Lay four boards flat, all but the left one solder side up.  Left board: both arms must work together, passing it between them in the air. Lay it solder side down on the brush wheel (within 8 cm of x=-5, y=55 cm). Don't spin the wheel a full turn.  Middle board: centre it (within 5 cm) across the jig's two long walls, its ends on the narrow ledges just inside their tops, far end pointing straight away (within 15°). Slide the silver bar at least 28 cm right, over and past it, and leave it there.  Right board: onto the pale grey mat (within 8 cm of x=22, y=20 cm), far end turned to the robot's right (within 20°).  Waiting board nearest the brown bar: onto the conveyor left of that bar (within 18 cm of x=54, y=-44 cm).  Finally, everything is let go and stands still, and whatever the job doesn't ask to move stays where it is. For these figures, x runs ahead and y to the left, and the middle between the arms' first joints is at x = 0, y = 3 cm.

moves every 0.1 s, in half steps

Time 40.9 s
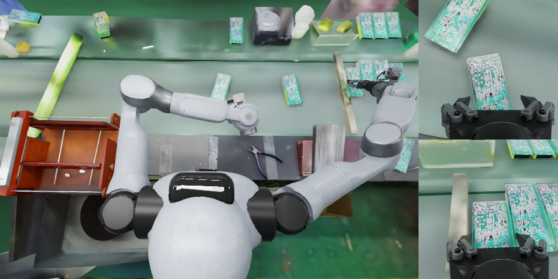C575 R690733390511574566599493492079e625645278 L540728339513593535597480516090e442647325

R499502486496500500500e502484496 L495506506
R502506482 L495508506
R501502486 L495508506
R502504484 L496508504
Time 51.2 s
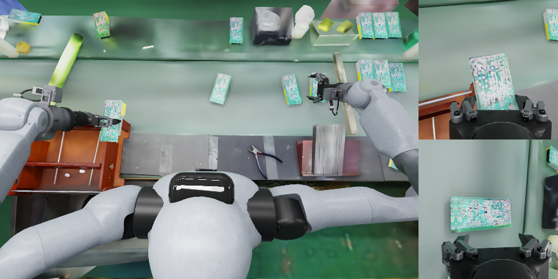C575 R616717373478579557484440578089e633621247 L406681318528591530594481471071e396573214

R491502493500468482500 L448496479e546462519
R493506493498468482500 L442500476496496504490
R489506491498466482500 L444502474496496502490
R491506491498466482500e494490518 L446502477496496500490e529476527
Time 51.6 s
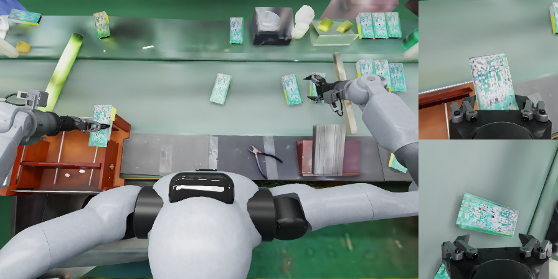C575 R614718371475583550457445571089e631617251 L397681314527592528594481472071e401568216

R489504493498466484500e494492520 L448502479e538468538
R488504497498466484500 L444506472494496503490
R490504497498466484500 L446506473494498501490
R490506497496466483500 L448504477
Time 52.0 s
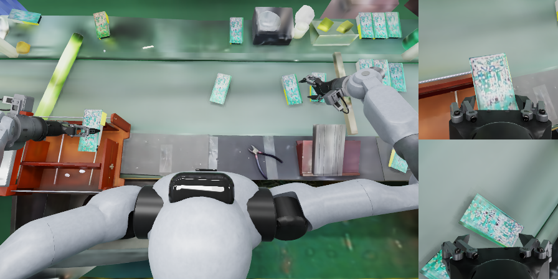C575 R612720369474587541434453558089e629614256 L387682309527593526594480473071e405565221

R490506497496466483500 L448506477496498502490e509488529
R490504499495466485500 L450508475e513486535
R492506499493466487500 L446510473496496502490
R494506501493466485500 L447510471494496501490
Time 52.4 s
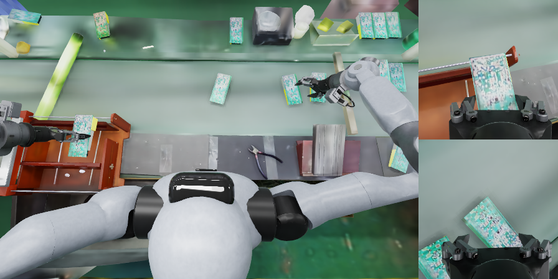C575 R610721368474591532418462543089e626612262 L379684305526593524594480474071e405564225

R494506503493466485500 L450512473
R496506502489466487500e378394617 L450512475496498502490
R511506495486468481500 L450514475
R514508497486468481500 L450516477496498500490
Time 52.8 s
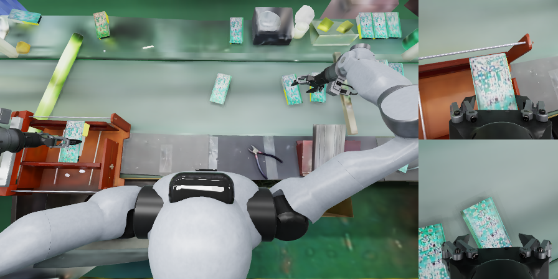C575 R607721369476595518406473519089e604595284 L369687299526594521595479475071e401566226

R504508498485466484500e395484590 L452518477
R506506505486468482500 L449518485496498502490
R505504509485468484500 L449518489
R499502510483468486500e413524570 L448518495
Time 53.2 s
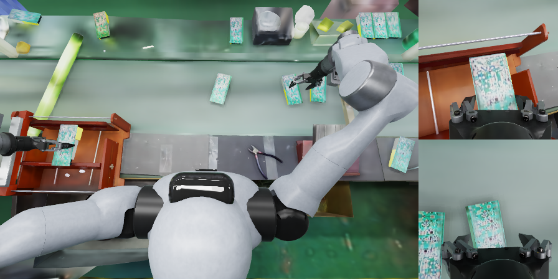C575 R606721370483598502402483497089e586595299 L360691297526595520595479476071e395570229

R501500512483472484500e420526560 L452518497
R503500508491482489500 L468512499
R501500506491486491500 L474508497
R499500506489484491500e453526531 L474508497
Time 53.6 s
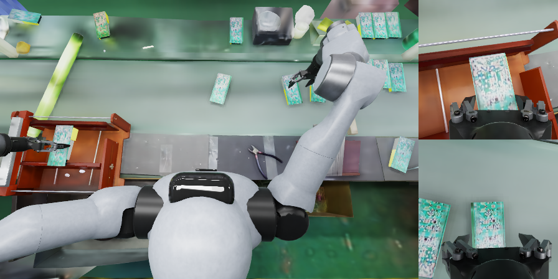C575 R606721372491599492402489484089e575599307 L354693297526595520595479476071e391572231

R493500511491484493500e451526531 L474510497
R503500506493488493500 L478506498
R506500503495490493500 L482504498
R500500504494492495500 L484504496
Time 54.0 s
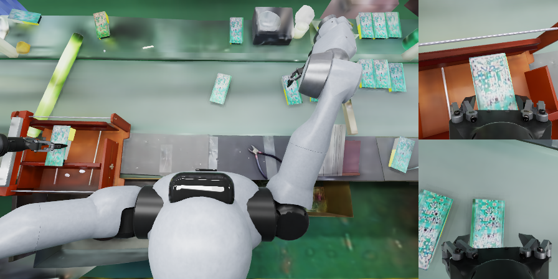C575 R605720373496599487403492476089e569603312 L350694297526595520595479476071e389574232

R498500504494494495500e472516515 L486506497
R500500504496494496500e470516515 L486506497
R500500502496492496500 L486504497
R500500500496494498500 L486502497
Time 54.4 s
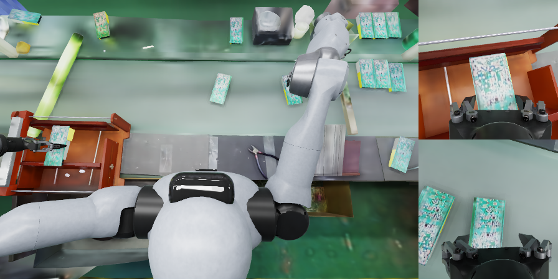C575 R604720374499599484404494472089e565605314 L348695298526595520595479476071e387575233

L490502497
L494500495
L496500496
L496500496
L496500496
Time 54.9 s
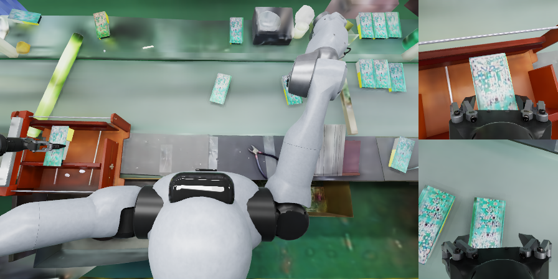C575 R604720374499599483404494471089e564606314 L348696297526595520595479476071e387576233

L496500498
hold
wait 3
R502504500 L500502502
R504510500 L501504506
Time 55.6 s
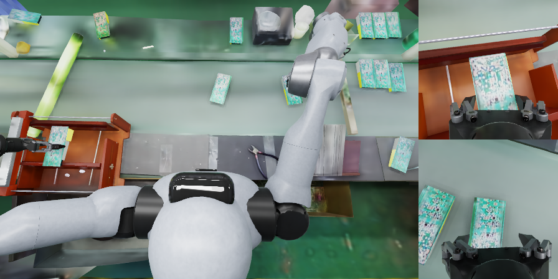C575 R605721374499599483404494471089e564606314 L347696297526595519595479476071e387576233

R504512500 L501506510
R504510500 L501506510
R504508502500502500500 L501506510
R504510502e489512507 L501506512
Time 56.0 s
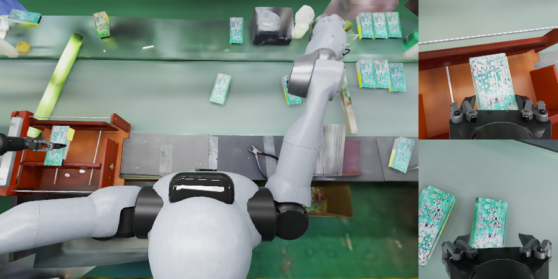C575 R605722374499598483404494471089e564608315 L347697298526595519595479476071e386576234

R502512500e489512507 L501506512
R506510499 L501504510
R504508500 L501506510
R504510502 L501508510500502500490
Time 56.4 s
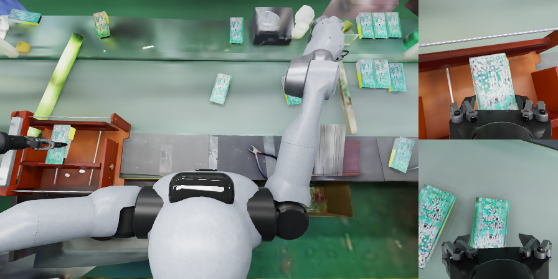C575 R606724374500598482404495471089e563610316 L348698300526595519595479476071e385577235

R506510503 L501510508
R504510500500502500500 L499508508
R502510500 L499508506
R502510500 L500508504
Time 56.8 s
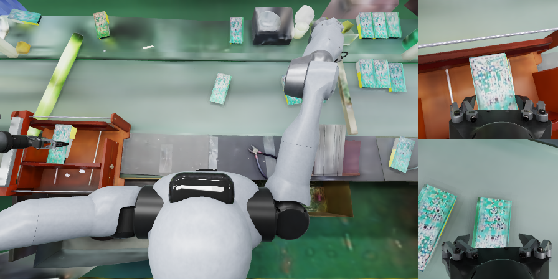C575 R607726374500598482404495472089e564611317 L347700301526595519595479476071e384578236

R504510500e493510505 L502510504
R502510502e491510505 L502510504
R504510500 L504510502
R502510502 L502510502
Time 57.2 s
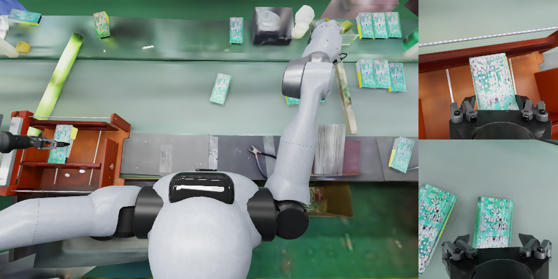C575 R607728374500598482404495472089e563613317 L347702301526595519595479476071e383579236

R502510502 L502512502
R502510500 L502510502
R502510500 L502508502
R500510500 L502506502
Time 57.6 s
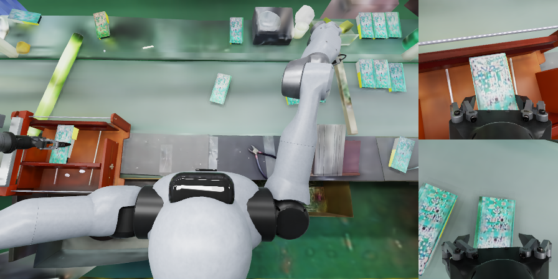C575 R608730374500598482404495472089e564615318 L347703301526595519595479476071e383579236

R500512502 L502506502
R498512502 L502504502
R498512502 L502506500
R498512502 L502506500
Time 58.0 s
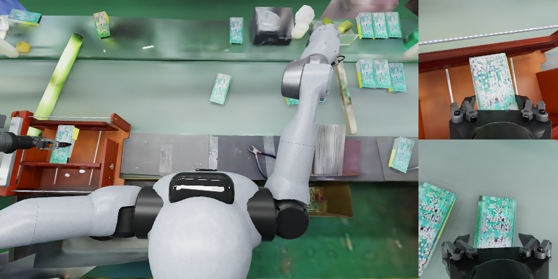C575 R608732374500598482404495472089e564616318 L347704301526595519595479475071e382580236

R498512502 L504506500
R498510502 L502506500
R498510502 L502506502
R498512502e492508503 L502506500
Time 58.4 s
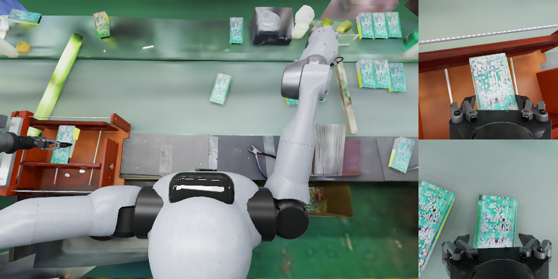C575 R608734374500598482404495472089e564617319 L348705301526595519595479475071e382580236

R498512502e492510503 L502506500
R502510498 L500506500
R500504500 L500508500
L502510500
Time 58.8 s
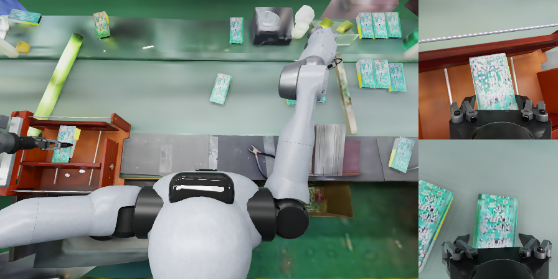C575 R608736374500598482404495472089e563619319 L348706301526595519595479475071e382581237

L500510500
L500512500
L500512500
L500500500
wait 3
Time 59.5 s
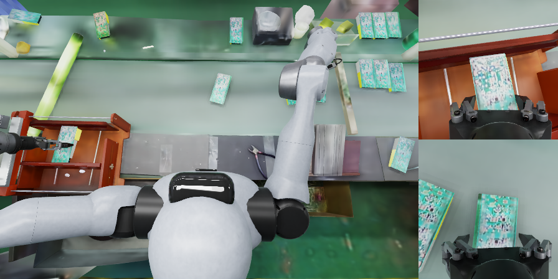C575 R608736374500598482404495472089e563619319 L348706301526595519595479475071e381581237

R500500500500500500471 L500502500500500500520
R500500500500500500471 L500502500500500500520
R500500500500500500480 L500502500500500500515
R500500500500500500486
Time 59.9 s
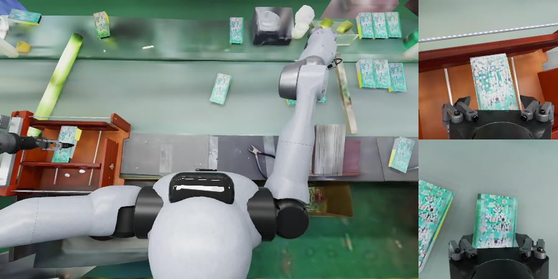C575 R608736374500598482404495472075e563619319 L348707301526595519595479475088e382581237

R500500500500500500486
R500500500500500500486
hold
L500478500
L500454498
R500482500 L492436495
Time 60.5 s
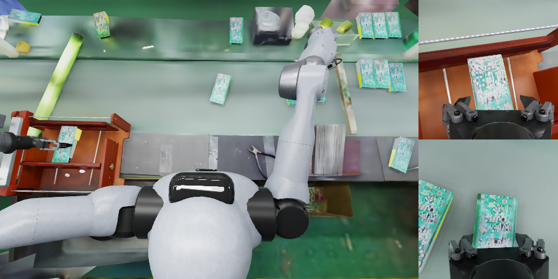C575 R607736374499598482404494472075e563618319 L348701300527595518594478475088e384579236

R500464500 L487432491
R498446500 L483434484
R494438497 L482434482
R492452495 L487460491
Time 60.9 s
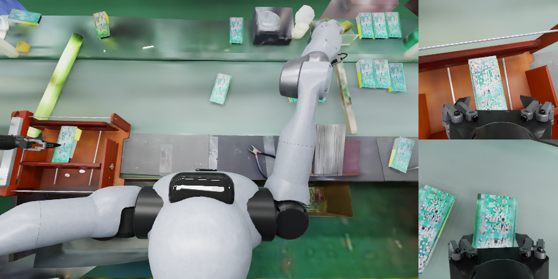C575 R606726373499598483404494472075e561612317 L346689298526595519594479475088e388574234

R494468495 L490486497
R495480493
R496484496
R496484498
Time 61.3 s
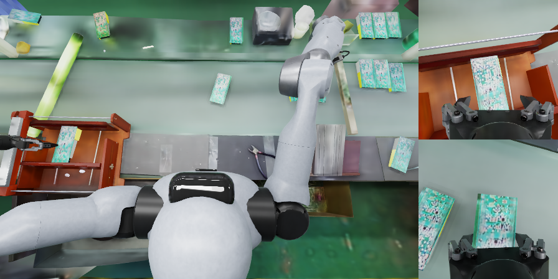C575 R605723372499598482404494472075e560609316 L345688297526595519595479475088e389574233

R498486498
R498486498
R498486498
R498486498
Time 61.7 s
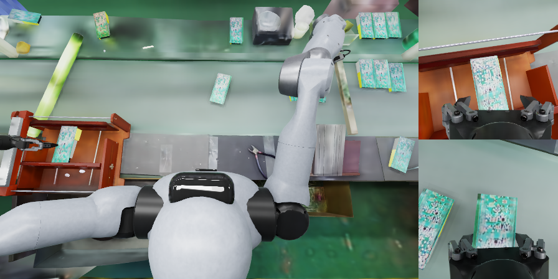C575 R605721372499598482404494472075e559607316 L345688297526595519595479475088e389574233

R500492500
R500496500
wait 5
R486498481506506505490 L488496501504496504500
R472498461511510511490 L476492500507492507500
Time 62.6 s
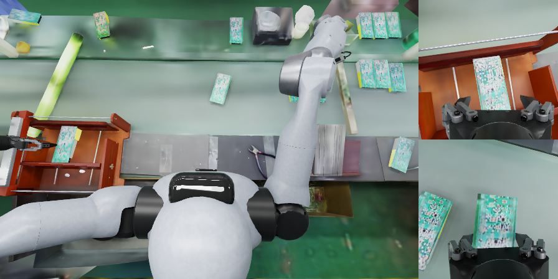C575 R604720371499599484404495474075e558605315 L344688297525595520595480476088e389574233

R459496446511514515490 L472488497509490509500
R452498441511518515490 L472488497509490509500
R445498442509518513490e513428449 L472488499509488509500
R443498444507518511490e521432446 L468488499509488509500
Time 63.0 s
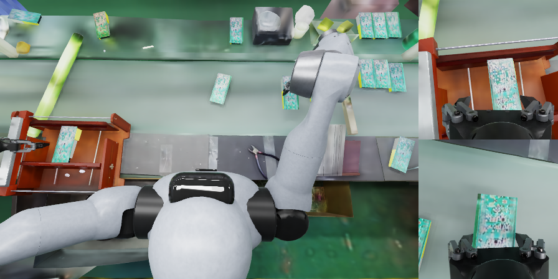C575 R595719359488599494402488486075e558589305 L337685297515595529598489483088e391573228

R434498451507518513490 L468488497509488509500
R434498451505518511490 L466488497511488511500
R438498454503520508490e511454453 L468488497511488511500
R438498456503520506490e525454448 L468488497509488509500
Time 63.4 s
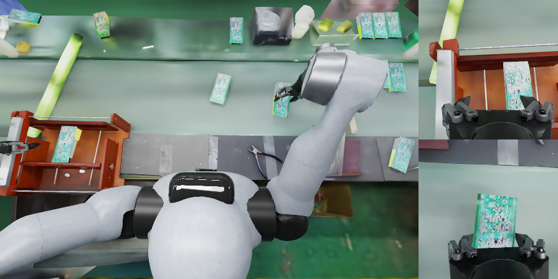C575 R583718351483598501402483500075e559579296 L329682296505593536600498491088e393572223

R432498459503520508490 L468492497507492507500
R430500459499520508490 L466494497506494505500
R433502461497520506490e514474463 L464496498504496502500
R435502463497520506490e530474459 L462498500504498502500
